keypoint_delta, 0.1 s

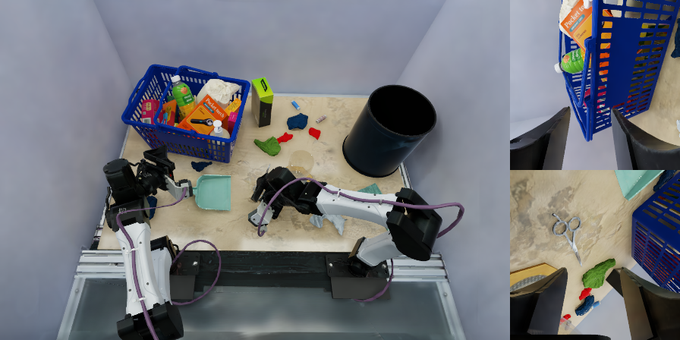R 54 862 412, -53 77 35, -69 -63 35, 59. L -247 713 440, 47 32 82, -4 94 -35, 45. Camera 961, 2 87 48, 100 -2 0

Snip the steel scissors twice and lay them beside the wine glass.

done
